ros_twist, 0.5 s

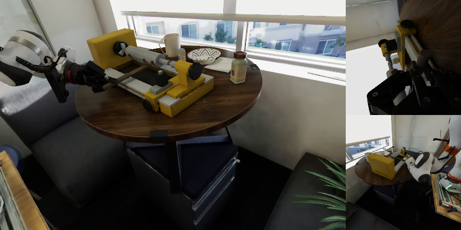R 501 9 69, 50 -83 -26, 4 32 -95, 20. Camera 218 -588 370, 54 59 -60, 67 -73 -11

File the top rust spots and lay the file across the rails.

twist: {linear: {x: 0.021, y: -0.001, z: -0.010}, angular: {x: 0.00, y: 0.10, z: 0.02}}
gripper: {position: 0.000}
